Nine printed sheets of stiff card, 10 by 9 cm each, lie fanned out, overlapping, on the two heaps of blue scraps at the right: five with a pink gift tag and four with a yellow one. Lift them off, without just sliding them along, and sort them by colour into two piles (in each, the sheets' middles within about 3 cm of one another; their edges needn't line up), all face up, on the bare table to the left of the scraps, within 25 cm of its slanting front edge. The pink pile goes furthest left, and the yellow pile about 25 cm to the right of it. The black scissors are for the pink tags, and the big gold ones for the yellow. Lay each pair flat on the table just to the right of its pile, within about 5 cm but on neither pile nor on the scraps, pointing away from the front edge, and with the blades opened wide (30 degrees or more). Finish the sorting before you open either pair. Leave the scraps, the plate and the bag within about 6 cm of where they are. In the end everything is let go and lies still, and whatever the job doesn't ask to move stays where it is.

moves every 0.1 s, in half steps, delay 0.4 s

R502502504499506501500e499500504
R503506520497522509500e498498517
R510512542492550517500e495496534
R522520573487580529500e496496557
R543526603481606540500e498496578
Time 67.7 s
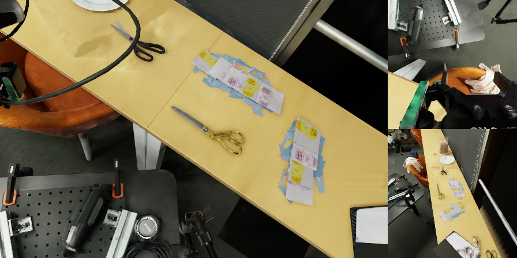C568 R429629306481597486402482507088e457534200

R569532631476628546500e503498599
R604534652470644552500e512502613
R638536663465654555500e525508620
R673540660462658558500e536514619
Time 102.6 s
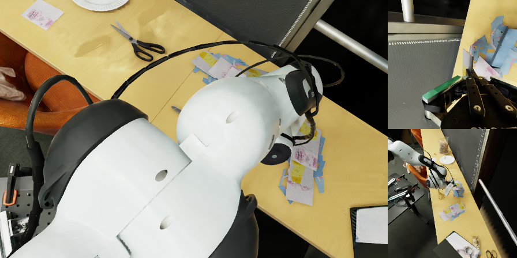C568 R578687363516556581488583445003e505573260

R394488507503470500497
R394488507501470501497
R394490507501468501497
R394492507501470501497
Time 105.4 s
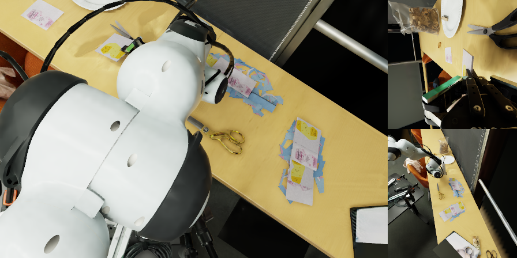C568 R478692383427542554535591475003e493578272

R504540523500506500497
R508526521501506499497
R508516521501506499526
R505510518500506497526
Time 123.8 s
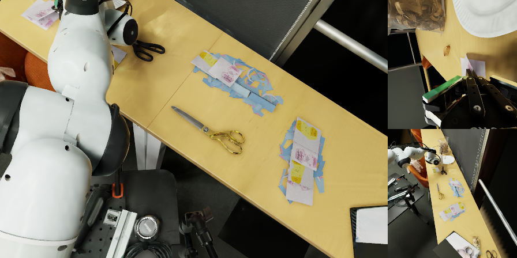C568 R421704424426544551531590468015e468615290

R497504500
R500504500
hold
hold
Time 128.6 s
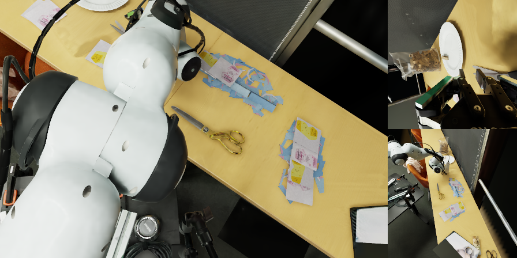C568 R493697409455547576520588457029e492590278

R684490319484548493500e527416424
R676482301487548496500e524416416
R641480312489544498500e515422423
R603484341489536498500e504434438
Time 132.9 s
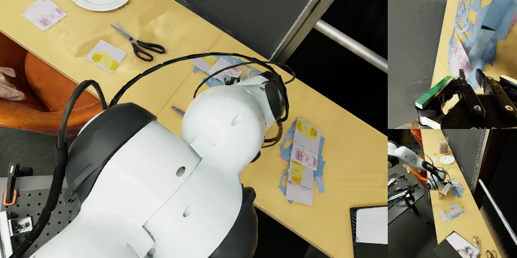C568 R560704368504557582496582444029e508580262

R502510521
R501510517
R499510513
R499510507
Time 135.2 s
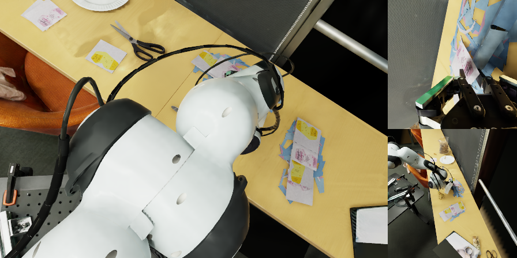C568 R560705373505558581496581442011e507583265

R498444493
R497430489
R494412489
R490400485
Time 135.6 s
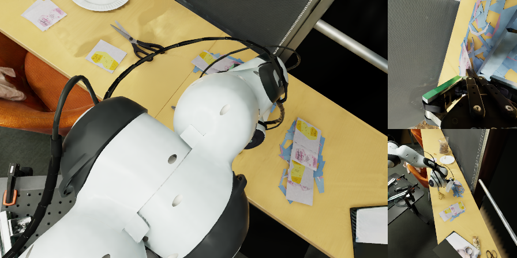C568 R562698377505556583496583444002e506581265

R485422483
R484450482
R482478481
R484496482
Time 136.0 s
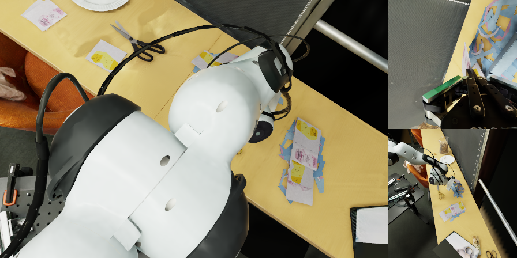C568 R563688378505557582496582444002e504577263

R487500485
R490496488
R493492490
R496490493
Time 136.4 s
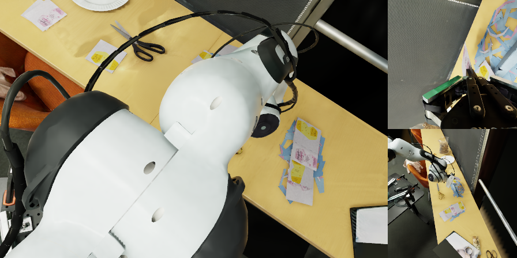C568 R563682377505557582496582444002e502572262

R498490493
R501494496
R503498497
hold
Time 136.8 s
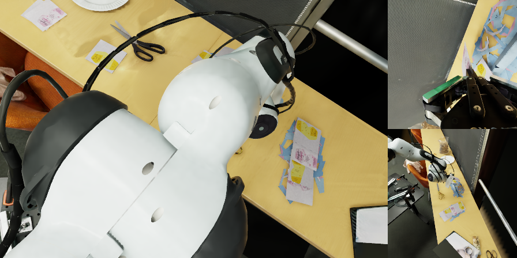C568 R561683376505558581496582442002e502571261

hold
R500504503
R499502504
R500502503
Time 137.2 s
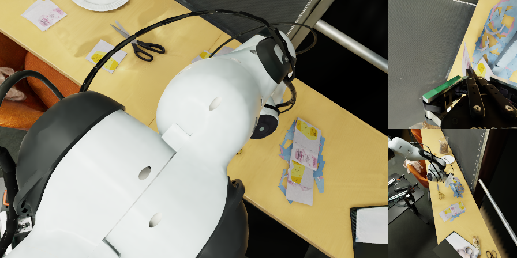C568 R561682375505558581496582442002e501570260

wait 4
R468506528503494500498e493508513
R374514593506484503498e474522539
R235526671512470508498e443542575
R263528653509474508498e447542571
R160542680510466512498e417562597
R272536623507480507498e441554571
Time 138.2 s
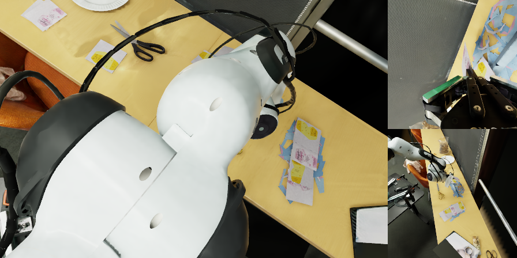C568 R559681377504557582496582443002e500570261

R170538635512474514498e415570582
R274530592507484510498e441558560
R166534589508476515498e410570569
R267528561506484511498e432556552
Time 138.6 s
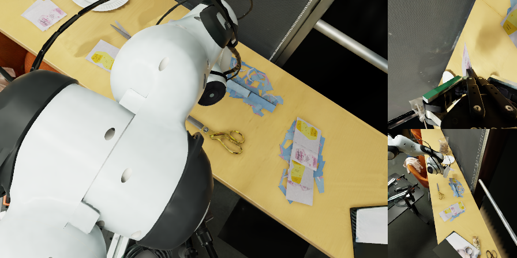C568 R509684401482552583501585447002e490574271

R192530548505480515498e408566554
R294528532502488510498e433554539
R266526518503486511498e425556536
R312524510502492510498e437550529
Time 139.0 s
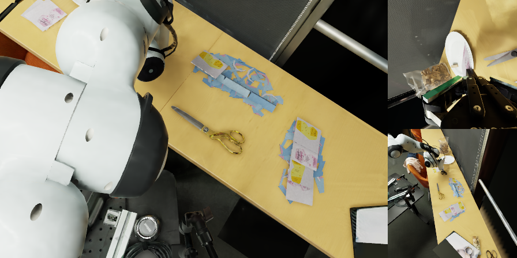C568 R461687413466547582502587451002e478580280

R380520511500496506498e458540521
R447518513
R498514517500506500498
R516510518500508500498
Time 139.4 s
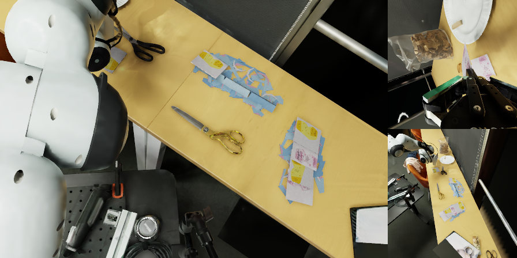C568 R427688415455543578501588452002e469585284

R516512515500508500498
R509512511
R500512506
R494508503
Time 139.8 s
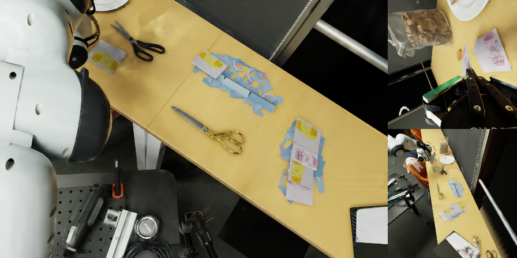C568 R416689415452542577501588452002e464588286

R493502502
R493498499
R496494499
R496496499
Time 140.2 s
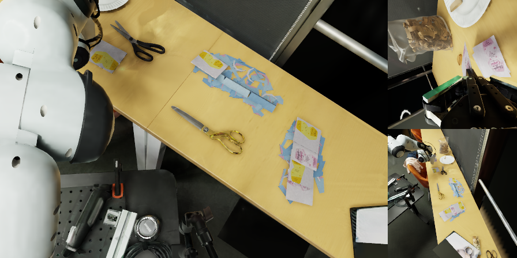C568 R417691416454542578499588452002e464589286

R497496497
R500498497
R501498496
R503498497
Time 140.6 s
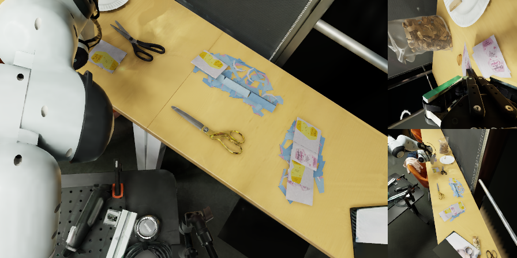C568 R417691416454542578499588452002e464590287

R503498497
R503498497
R503498497
R503498497
R503498497
R503514497
R503530497
R500544497
R496556499
R493556502
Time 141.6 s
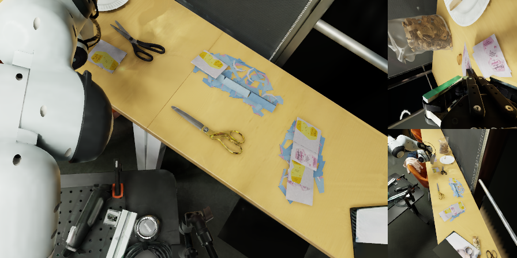C568 R416691416454542578499588452002e464590287

R492550506
R492536512
R493524516
R492514517506500503527
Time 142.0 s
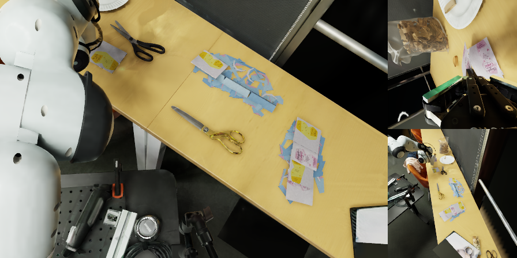C568 R418696415455545577500587450002e464592287

R492510517506500503527
R492508514506500503527
R493508513504500501513
R493510513
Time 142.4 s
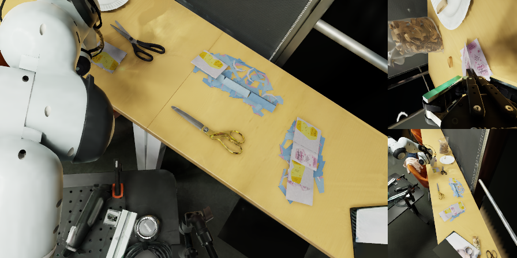C568 R418700414455545577500587450002e464594288

R495510511
R495508509
R497506506
hold
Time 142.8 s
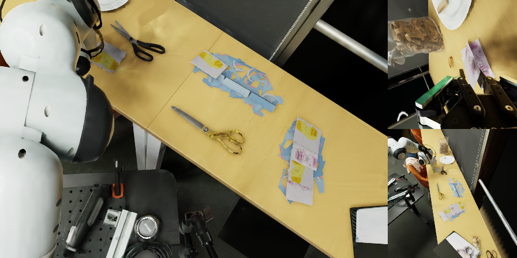C568 R417700415455544578500587451029e463595288

hold
R501496499
R499494483
R500494467
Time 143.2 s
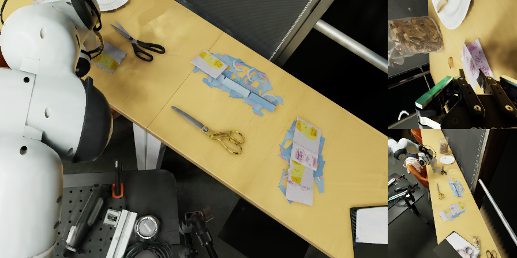C568 R416702416454543578500588452029e463597289

R500494453
R500492439
R505470436
R508446436
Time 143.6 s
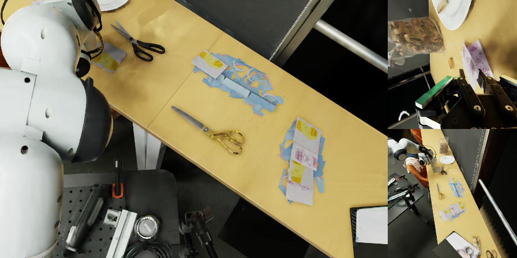C568 R416702416455542579499588452029e463597289

R508422442
R507406446
R504422452
R503448456
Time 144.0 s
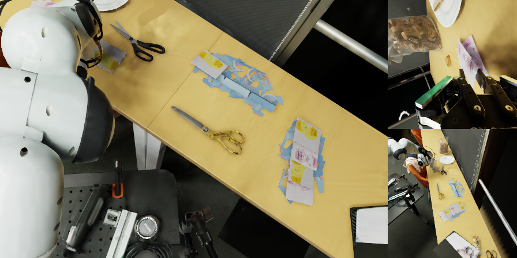C568 R416702412455542579499588453029e464594288

R502474460
R502488466
R501492470
R502490474
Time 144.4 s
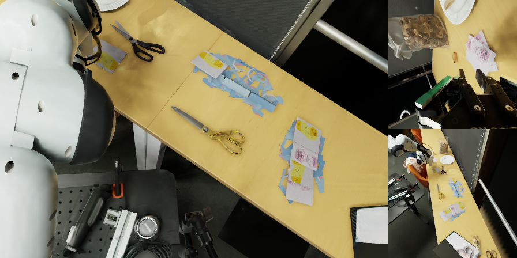C568 R416692409455541579500589454029e465586285

R502488477
R501488482
R501492487
R498496493
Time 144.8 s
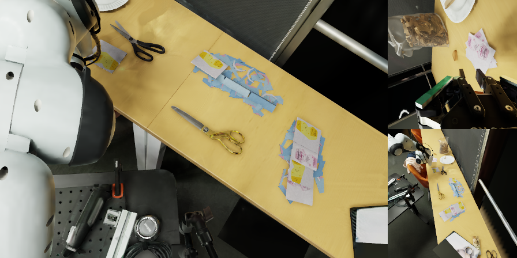C568 R416692407455542579500588453029e465583284

hold
R497504503
R497504506
R497504506
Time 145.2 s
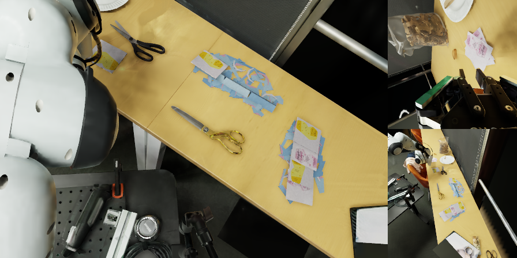C568 R417690405455543578500588452029e467581283

R497504506
R499504504
R499504504
R499506504
R499506504
R500504506e500506503
R502502504501496499500e501506501
R504498507505492494500e501504501
R509494508510486487500e503500500
R513488510512480481500e503496497
R519482509516476477500e504492496
R520474508519472471500e504486493
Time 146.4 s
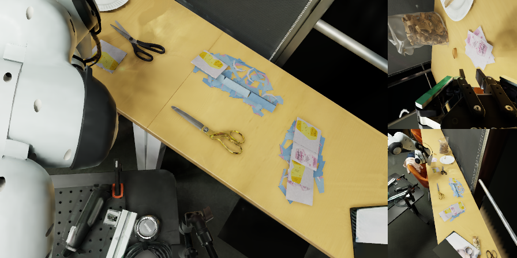C568 R416690404454543578501588452029e467580282

R523468505523468467500e504480490
R526462502526464461500e502474486
R530456498527460457500e502466483
R531454493528456452500e504462479
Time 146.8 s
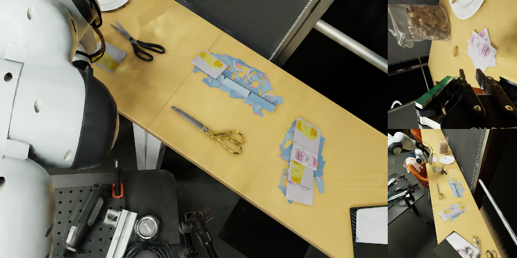C568 R417689405450542576512590458029e467580282

R532452489530452448500e504458476
R533454482531448447500e504456476
R535456475531446444500e503454473
R536460468529444443500e505452472
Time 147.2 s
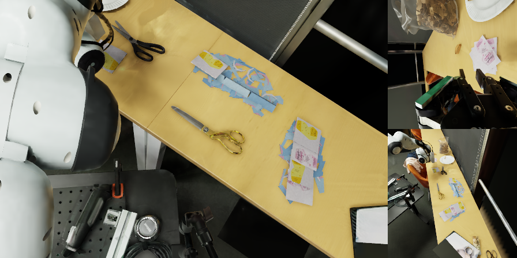C568 R421685407444543571537590475029e467579282

R538464462528442441500e505450469
R543466458528440441500e503450467
R548468455526438440500e503450467
R555472450525438438500e503450465
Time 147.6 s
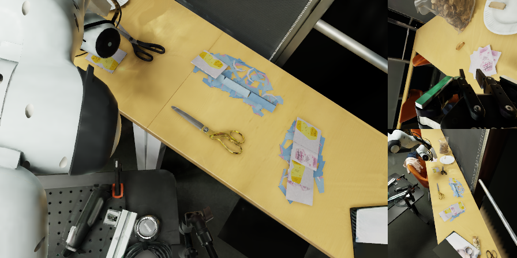C568 R425680407438549562562578501029e468575280

R559474449522438438500e503450465
R562476446521438440500e502450463
R568476443519438439500e502450463
R573478443517438439500e500452462
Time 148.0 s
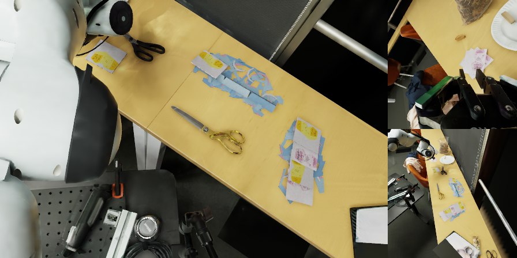C568 R429677404437558551576559528029e468572277

R579478442515440440500e500452462
R582478445511442442500e500454462
R585478445510444443500e500456462
R586478446508446445500e499458463
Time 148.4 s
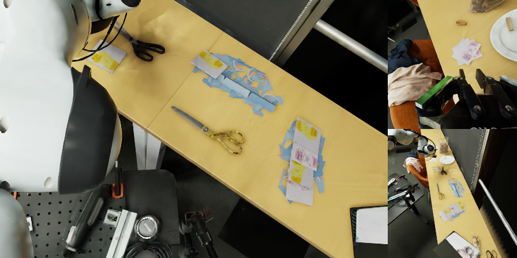C568 R439676398444574537576527559029e469567274

R588478448507448449500e499460463
R588476451504452452500e498462465
R585474454503454453500e499464466
R581472458501458455500e499466466
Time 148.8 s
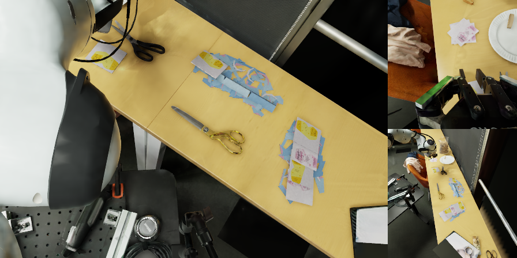C568 R451675392459587527561505579029e469563271

R575470461502462460500e498468468
R567470464500466465500e498470470
R561472467499470469500e496472472
R553474470499476475500e496474475
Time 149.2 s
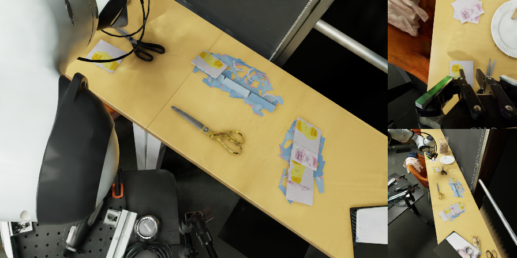C568 R463674387475595520542492591029e469560268

R543476475501480479500e496478477
R530478479501484484500e498480479
R519480482500488489500e497482480
R514480485500490492500
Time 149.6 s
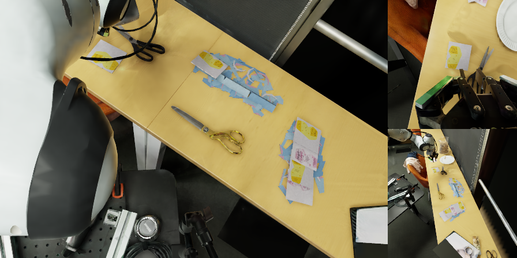C568 R471672384487598517528487595029e470558266

R511482486501492493500
R510480487500492494500
R510480487501494496500
R508482488501496496500
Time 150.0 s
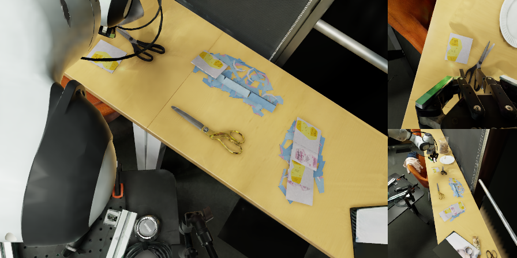C568 R474671383491598516523486596029e470557265

R507488490
R504494493
hold
R500504503
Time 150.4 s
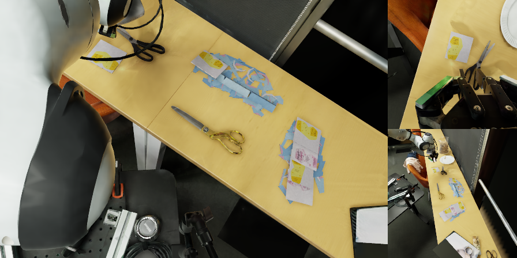C568 R474670383492598516521486597029e469556264

R500504506
R500504506
R500504506
R500504506
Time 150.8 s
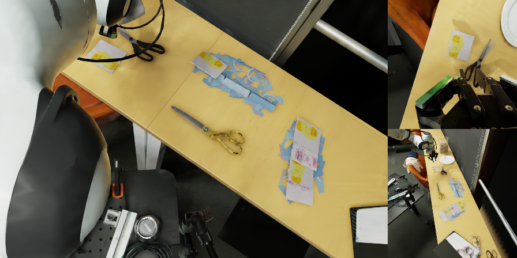C568 R475668381493598516520486597029e469555263

R500504506
R500504506
R500504506
R500504506
R502504507e502504504
R509506505500496497500e503506506
R516510504500494492500e503506506
R526514502498488487500e503508508
R535518500499484483500e505508510
R547522500498482479500e505510510
R554524498498478476500e506510511
R561526497496472472500e506512511
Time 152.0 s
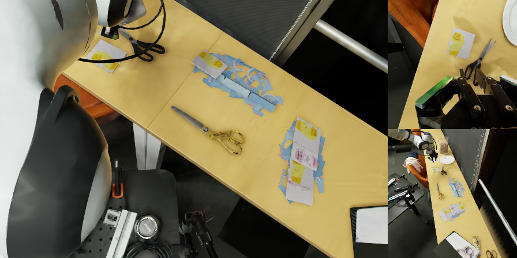C568 R476669380495599516518485597029e469555263

R566528497496468469500e506512511
R571528495495464465500e506512511
R573528495493462463500e507514513
R576526495490458461500e507514513
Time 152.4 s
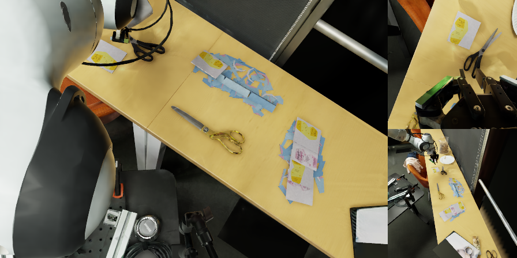C568 R484672379505599514506485599029e470556264

R578524493489454459500e507514513
R579524495487452458500e507514513
R578522496487450458500e507514513
R578522496486448457500e507514513
